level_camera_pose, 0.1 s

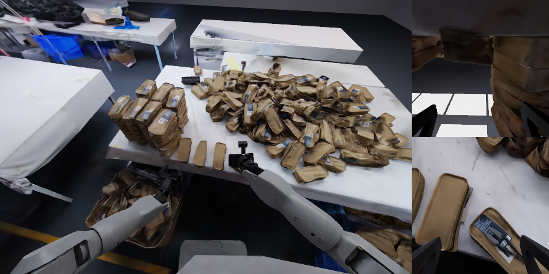R 185 729 403, -3 69 72, 100 0 4, 83. L -194 839 387, 22 8 97, -98 1 22, 88. Base. Camera 907, 0 80 60, 100 0 0
R546682351497569572600500504083 L451710347522508597402501522088 B500500500

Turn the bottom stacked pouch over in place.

done
